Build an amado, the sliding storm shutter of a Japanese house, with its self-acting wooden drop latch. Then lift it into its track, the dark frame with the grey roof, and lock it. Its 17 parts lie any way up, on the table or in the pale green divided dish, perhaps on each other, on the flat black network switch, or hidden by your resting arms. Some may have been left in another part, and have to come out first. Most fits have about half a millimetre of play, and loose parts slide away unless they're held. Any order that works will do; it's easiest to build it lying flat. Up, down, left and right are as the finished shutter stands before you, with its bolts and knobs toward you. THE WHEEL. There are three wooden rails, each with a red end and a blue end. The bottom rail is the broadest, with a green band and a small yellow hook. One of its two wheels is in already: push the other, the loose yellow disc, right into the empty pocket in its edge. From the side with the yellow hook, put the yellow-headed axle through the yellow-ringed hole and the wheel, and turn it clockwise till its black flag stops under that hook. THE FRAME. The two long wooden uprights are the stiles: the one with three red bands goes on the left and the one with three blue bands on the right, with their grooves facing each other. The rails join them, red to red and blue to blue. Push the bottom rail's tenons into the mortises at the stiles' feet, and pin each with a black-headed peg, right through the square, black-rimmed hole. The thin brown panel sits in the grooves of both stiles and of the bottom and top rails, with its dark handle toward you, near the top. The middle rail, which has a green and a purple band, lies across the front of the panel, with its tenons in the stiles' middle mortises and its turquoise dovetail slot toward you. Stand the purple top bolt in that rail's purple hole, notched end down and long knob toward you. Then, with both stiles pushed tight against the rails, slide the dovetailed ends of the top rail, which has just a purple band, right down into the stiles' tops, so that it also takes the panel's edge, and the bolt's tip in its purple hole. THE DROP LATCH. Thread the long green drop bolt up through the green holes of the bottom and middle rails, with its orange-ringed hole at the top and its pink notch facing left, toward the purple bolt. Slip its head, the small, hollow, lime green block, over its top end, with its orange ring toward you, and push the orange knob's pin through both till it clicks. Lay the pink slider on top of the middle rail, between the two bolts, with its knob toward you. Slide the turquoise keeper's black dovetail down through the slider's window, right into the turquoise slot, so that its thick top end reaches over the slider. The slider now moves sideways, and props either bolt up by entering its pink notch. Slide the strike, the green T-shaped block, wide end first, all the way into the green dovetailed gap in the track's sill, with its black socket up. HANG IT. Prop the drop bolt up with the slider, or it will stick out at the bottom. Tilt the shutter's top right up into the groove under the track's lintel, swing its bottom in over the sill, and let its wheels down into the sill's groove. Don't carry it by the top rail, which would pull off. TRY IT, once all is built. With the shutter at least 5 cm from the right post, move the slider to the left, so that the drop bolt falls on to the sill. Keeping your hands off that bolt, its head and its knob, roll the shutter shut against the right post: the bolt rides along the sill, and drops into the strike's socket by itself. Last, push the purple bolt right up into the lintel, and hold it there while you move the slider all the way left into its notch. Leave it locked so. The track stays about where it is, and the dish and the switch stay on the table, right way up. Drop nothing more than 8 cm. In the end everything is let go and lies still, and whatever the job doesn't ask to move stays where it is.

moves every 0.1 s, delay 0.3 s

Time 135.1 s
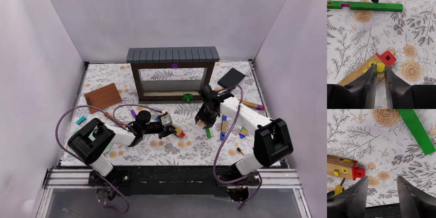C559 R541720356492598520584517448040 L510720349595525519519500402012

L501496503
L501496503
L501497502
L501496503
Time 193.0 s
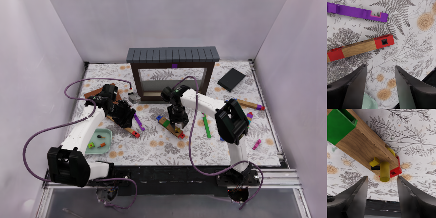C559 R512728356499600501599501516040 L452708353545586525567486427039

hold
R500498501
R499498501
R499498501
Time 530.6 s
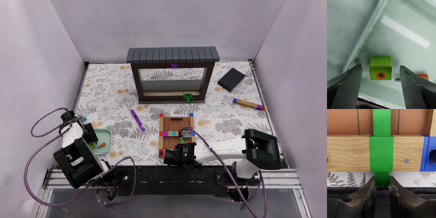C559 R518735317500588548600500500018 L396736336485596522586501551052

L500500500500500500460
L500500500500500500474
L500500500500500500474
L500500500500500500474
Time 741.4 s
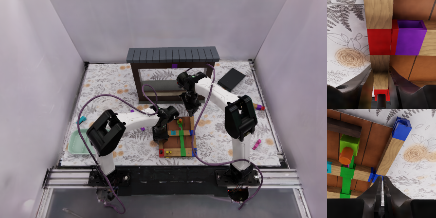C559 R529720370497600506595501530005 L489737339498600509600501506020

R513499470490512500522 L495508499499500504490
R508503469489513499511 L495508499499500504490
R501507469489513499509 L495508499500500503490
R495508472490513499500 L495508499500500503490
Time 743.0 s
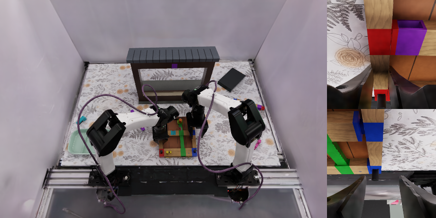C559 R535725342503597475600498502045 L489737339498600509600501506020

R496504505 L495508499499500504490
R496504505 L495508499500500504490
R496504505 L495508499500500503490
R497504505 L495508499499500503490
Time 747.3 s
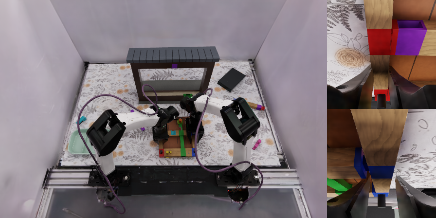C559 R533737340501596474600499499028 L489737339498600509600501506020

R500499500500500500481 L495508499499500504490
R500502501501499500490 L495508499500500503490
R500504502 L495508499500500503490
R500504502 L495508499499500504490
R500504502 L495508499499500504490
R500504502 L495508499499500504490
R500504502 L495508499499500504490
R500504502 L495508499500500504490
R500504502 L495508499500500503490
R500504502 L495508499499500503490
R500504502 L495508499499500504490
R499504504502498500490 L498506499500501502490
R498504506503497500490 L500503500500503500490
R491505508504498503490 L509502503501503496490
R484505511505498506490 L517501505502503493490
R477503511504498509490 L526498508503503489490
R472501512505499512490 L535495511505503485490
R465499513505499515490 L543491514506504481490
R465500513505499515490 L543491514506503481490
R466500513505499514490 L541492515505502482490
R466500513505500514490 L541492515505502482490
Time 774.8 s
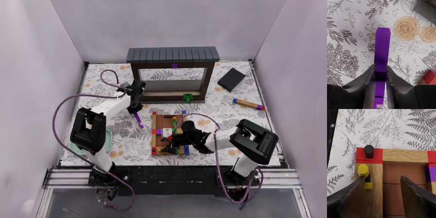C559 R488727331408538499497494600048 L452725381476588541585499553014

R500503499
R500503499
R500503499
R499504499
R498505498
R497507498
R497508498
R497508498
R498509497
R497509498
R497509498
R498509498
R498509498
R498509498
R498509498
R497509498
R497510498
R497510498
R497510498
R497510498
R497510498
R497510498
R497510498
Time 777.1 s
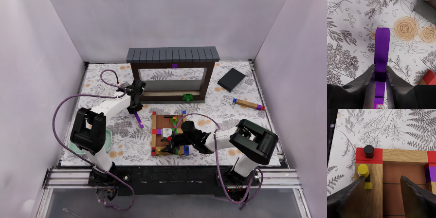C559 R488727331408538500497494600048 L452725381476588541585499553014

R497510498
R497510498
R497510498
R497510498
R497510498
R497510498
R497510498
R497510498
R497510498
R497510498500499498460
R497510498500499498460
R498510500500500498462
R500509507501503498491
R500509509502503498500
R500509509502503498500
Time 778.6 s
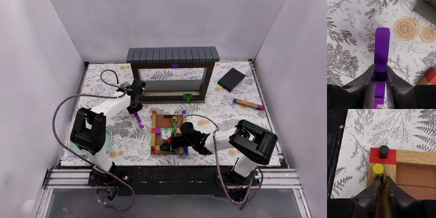C559 R487728328408538495493496600007 L452725381476588541585499553014

R500509510502503498500
R500509510502503498500
R503514508501504496500
R506520507500504494500
R508524506499504492500
R510527506498505491500
R511528505498505490500
R511528505498505490500
R512531505497505489500
R514534504497505488500
R515536503496505487500
R516539503496505486500
R516539503496505486500
R516538503496505486500
R516538503496505486500
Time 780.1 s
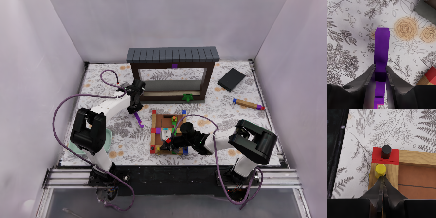C559 R487728328408538495493496600000 L452725381476588541585499553014

R517538503496505486500
R517538503496505486500
R517538503496505486500
R517538503496505486500
R517538503496505486500
R517538503496505486500
R509529504498504491500
R501520506500503496500
R494510507502501500500
R488501509504500505500
R482492509505499508500
R476483510507498512500
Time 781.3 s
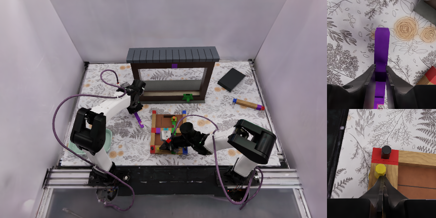C559 R486728328407537495493495600000 L452725381476588541585499553014

R479485508506498510500
R483485508505499509500
R488480507505499508500
R490475506504499507500
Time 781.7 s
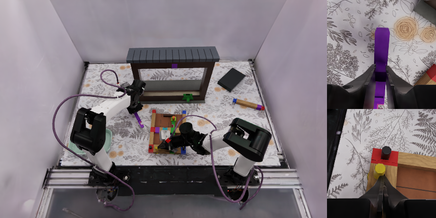C559 R484728329406534495493493599000 L452725381476588541585499553014

R492470505504499507500
R493465505504499507500
R496456503505498508500
R497448503506497510500
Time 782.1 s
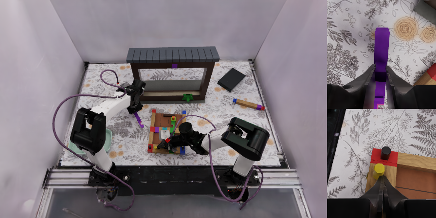C559 R484728329406534496493493600000 L452725381476588541585499553014

R498440503507497512500
R499437504507497512500
R495448503507496512500
R491458503506495511500
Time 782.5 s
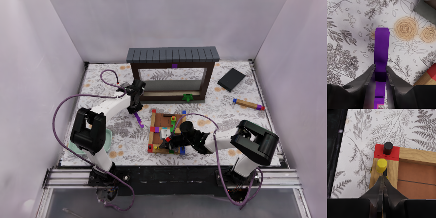C559 R486724329407537497494495600000 L452725381476588541585499553014

R487466503506495511500
R485467504507495511500
R484464504508495513500
R483462505508495514500
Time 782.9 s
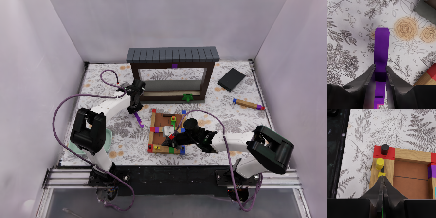C559 R489719329407537498496495600000 L452725381476588541585499553014

R484464505508495514500
R487469504507496512500
R490476503506497510500
R494483502505499507500
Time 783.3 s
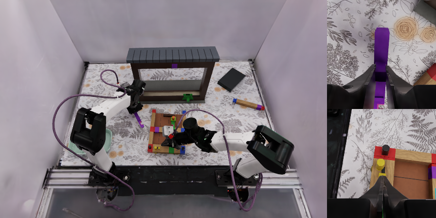C559 R488717329407536497494495600000 L452725381476588541585499553014

R496489502503500505500
R498494502502500503500
hold
R501502501
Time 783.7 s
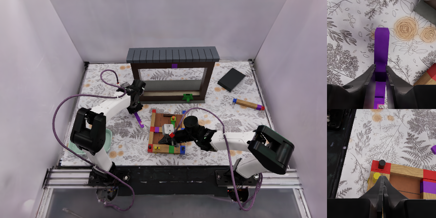C559 R486711329404529495492490599000 L452725381476588541585499553014

R501504501
R501505500
R501505500
R501504500
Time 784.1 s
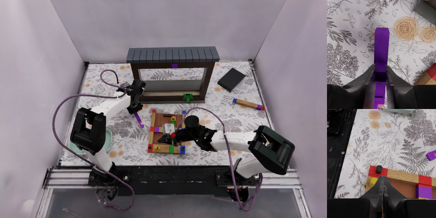C559 R485709330404526495492488599000 L452725381476588541585499553014

R501504500
R501504500
R501504500
R501504500
R501504500
R501504500
R501503500
R501503500
R500502500
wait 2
R506505504490509493514
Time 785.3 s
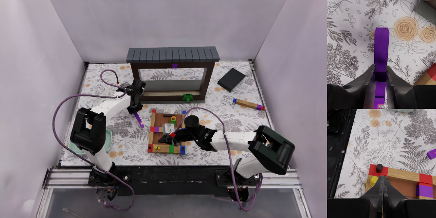C559 R485710330404527495492488599000 L452725381476588541585499553014

R513508508481518487506
R519510512473526482506
R522505514470532481500
R524505515470536481507
R527509515469538479507
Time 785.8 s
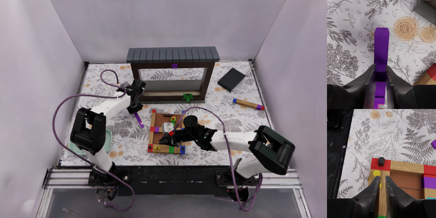C559 R487713330406534499498497600007 L452725381476588541585499553014

R530514514470541479520
R532514513472543479515
R533514513475545479527
R534514513478546479517
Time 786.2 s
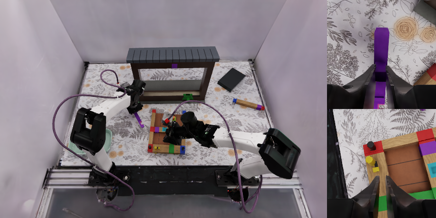C559 R492714335416552515529520593012 L452725381476588541585499553014

R534515515481548479518
R535519514484549478507
R538521513488550478505
R539519513493551478500
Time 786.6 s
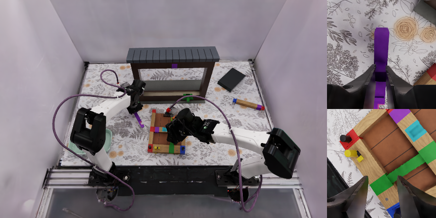C559 R500716340437572530567530568040 L452725381476588541585499553014

R541516514499551479500
R542514516504552478500
R534509512505539483500
R526504509505526488500
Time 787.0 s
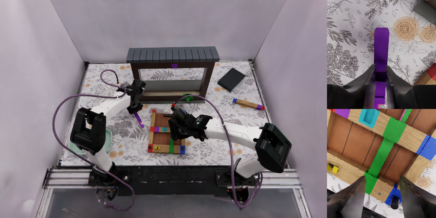C559 R509722343469586541593520530046 L452725381476588541585499553014

R518499505505514493500
R512496504505508496500
R508496503505505497500
R506496503504504497500
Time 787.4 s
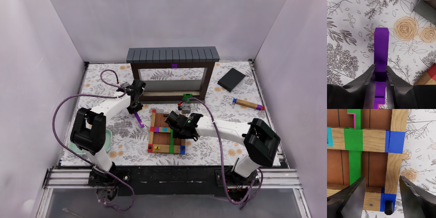C559 R516725346496588547600505497046 L452725381476588541585499553014

R505496502503502498500
R503496501
R501497501
R500497500
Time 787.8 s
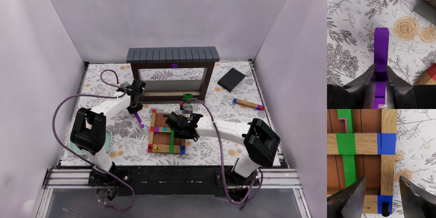C559 R518725346501587549600503493046 L452725381476588541585499553014

R499498500
R499498500
R499498500
R499498500
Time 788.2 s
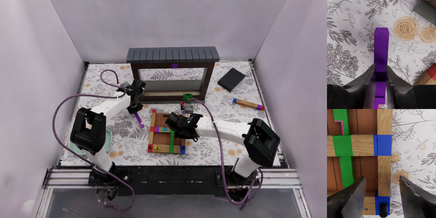C559 R519725347503586550600502492046 L452725381476588541585499553014

R499498500
hold
hold
hold
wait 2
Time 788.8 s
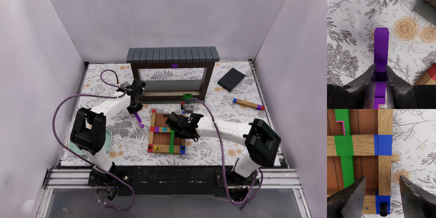C559 R518724347502586551600503492046 L452725381476588541585499553014

R500509501499500499500
R500516501
R501521502
R502522500
R505526499497500496500
R505525499497500496500
R505526499497500496500
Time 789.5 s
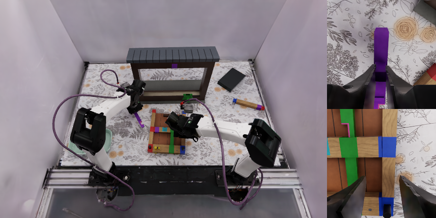C559 R517725347500585552600505492046 L452725381476588541585499553014

R506526499496500496500
R506525500497500496500
R506525500497500496500
R507524499497500496500
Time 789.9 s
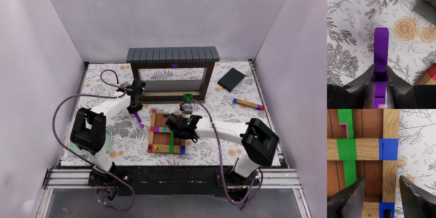C559 R517728348500585552600505492046 L452725381476588541585499553014

R507521498497500496500
R507518498497501496500
R507516498497501496500
R508516498496501496500
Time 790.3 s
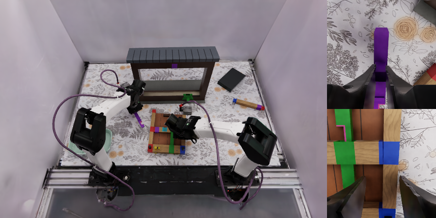C559 R517730348500585552600504493046 L452725381476588541585499553014

R508516497496501496500
R507514497497501497500
R504510496498500498500
R501504498
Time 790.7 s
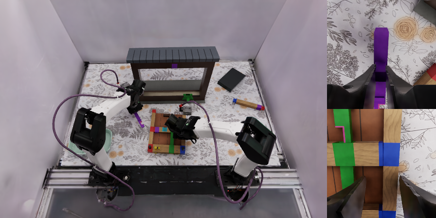C559 R517732349501586552600503492046 L452725381476588541585499553014

hold
R498500499
hold
hold
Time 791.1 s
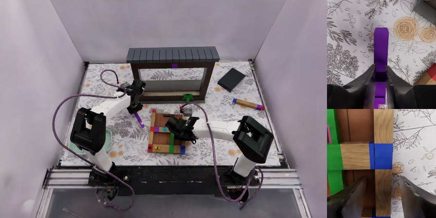C559 R519735348504587550600500492046 L452725381476588541585499553014

hold
R501499499
R503499499499500500500
R503499499
R503499500
R503498500499500500460
R503498501499500500460
R503498501500500500465
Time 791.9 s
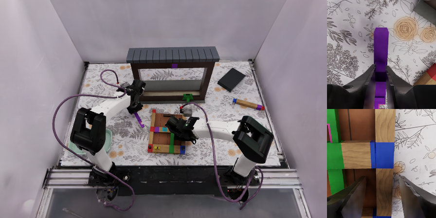C559 R519735348503587549600501492046 L452725381476588541585499553014

R501498501500500500481
R501498501500500500481
R501497501500501500481
R502500499499500500490
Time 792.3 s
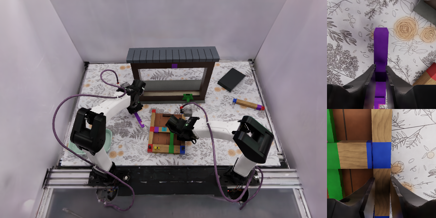C559 R519735347503587549600500492020 L452725381476588541585499553014

R504502497498500499490
R504503497
R506505495497500498490
R507507494496500497490
R508508493496500497490
R508508493496500497490
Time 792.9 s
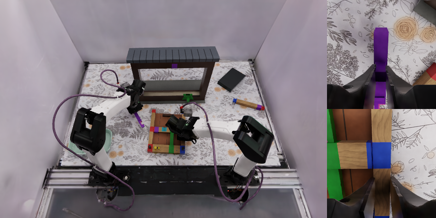C559 R519735347503588548600501492020 L452725381476588542585498553014

R508508493496500496490
R508508493496500496490
R508508493496500496490
R508508493497500497490
R508508493497500497490
R508508493496500496490
R508508493496500496490
R508508493496500496490 L500496491
R508508493497500496490 L500492483
R508508493497500497490 L502488475
R508508493497500496490 L504488468
R508508493496500496490 L508493468496502501490
R508508493496500496490 L511498472495505502490
R508508493496500496490 L514502479495509503490
R507508493497500497490 L518503485495512503490
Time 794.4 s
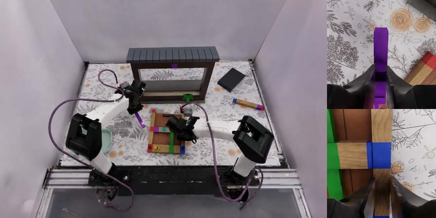C559 R519735347503588548600501492020 L454719377479586546586494551014

R506507494497500497490 L521503492496514503490
R507507494497500497490 L524502497497515502490
R507508494497500497490 L527501502497516502490
R507508494497500497490 L529503504497516501490
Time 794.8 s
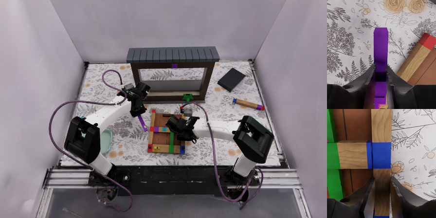C559 R519735347503588548600501492020 L459717373481587546589496544014

R507508494497500497490 L530505505497516501490
R508508493497500497490 L530505505497516501490
R508508493497500496490 L531504508498517501490
R508508493497500496490 L533504510499518501490
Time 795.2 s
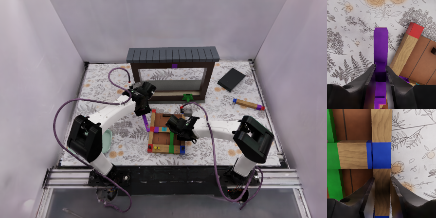C559 R519735347503588548600501492020 L466716373486587548595497532014

R508508493496500496490 L532505513499518500490
R508508493497500497490 L532506515500519500490
R507508493497500497490 L531509520500517500490
R507507494497500497490 L530511523500515500490
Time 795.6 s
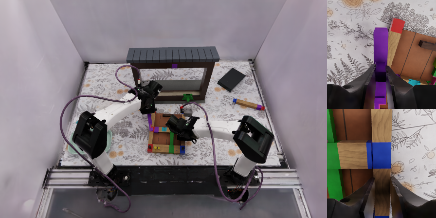C559 R519735347503588548600501492020 L474716375492587548598499518014

R508508493497500497490 L525513526500511499490
R508508493497500497490 L520515526500508499490
R508508493497500497490 L514515526500506499490
R508508493497500496490 L511516526500504498490
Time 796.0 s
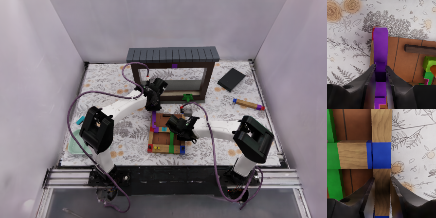C559 R519735347503588548600501492020 L481718380497587549600500505013

R508508493496500496490 L507512521500503498490
R508508493497500496490 L504515516
R507507493497500497490 L504516511
R507507494497500497490 L505518510
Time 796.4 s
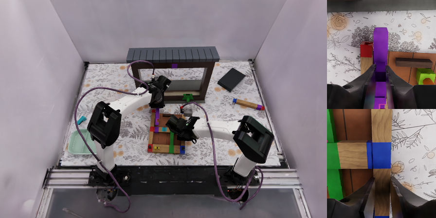C559 R519735347503588548600501492020 L485721386500587549600501500013

R507507494497500497490 L504520508
R507508494497500497490 L502522505
R507507494497500497490 L501523503
R507508493497500497490 L500525501
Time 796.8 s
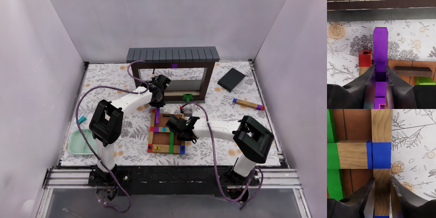C559 R519735347503588548600501492020 L485723389501587550600500499013

R508508493497500496490 L499526500
R508508493497500497490 L499526499497501500490
R508508493497500496490 L499522499497501500490
R508508493497500497490 L499519499
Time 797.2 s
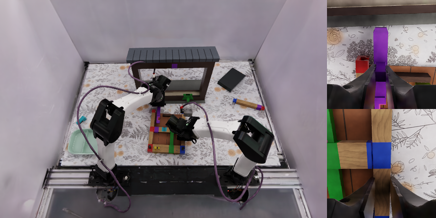C559 R519735347503588548600501492020 L486725391502586551600499499013

R508508493496500496490 L498517499
R508508493497500496490 L498516498
R508508493497500496490 L498517498497501501490
R507507494497500497490 L498516498497501501490
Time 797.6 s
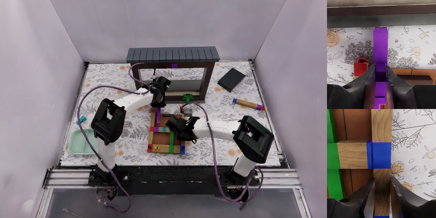C559 R519735347503588548600501492020 L486727391502586551600498499013

R507507494497500497490 L498515498497501501490
R507508494497500497490 L498510498
R507508493497500497490 L500503499
R507508493497500497490
